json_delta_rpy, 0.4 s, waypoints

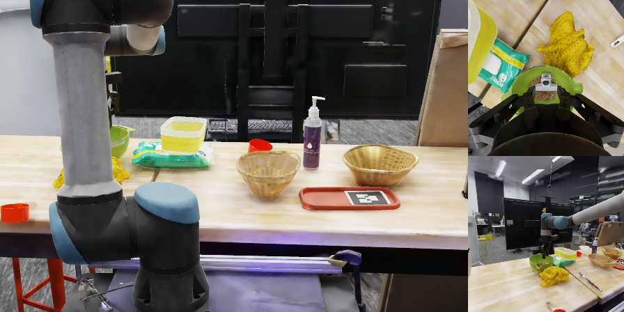R 555 172 127, 0 0 -100, -50 87 0, 49. Camera -909 17 563, 93 -14 -35, -15 -99 0

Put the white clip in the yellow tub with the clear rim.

{"arm": {"position": {"x": 0.7, "y": -1.5, "z": -76.4}, "rotation": {"roll": -0.1, "pitch": 0.0, "yaw": 0.5}}}
